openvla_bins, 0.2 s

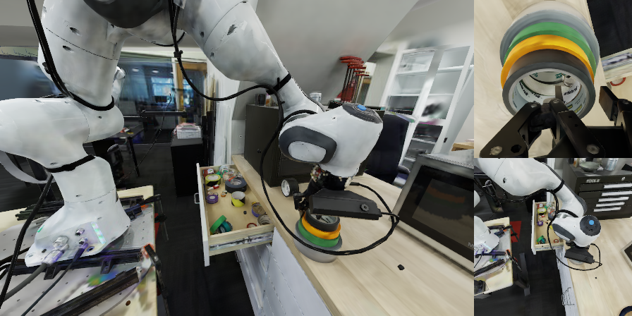R 231 179 508, 1 77 64, -99 -8 11, 42. Camera 457, 3 -93 -36

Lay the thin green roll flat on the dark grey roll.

128 116 123 128 128 128 129
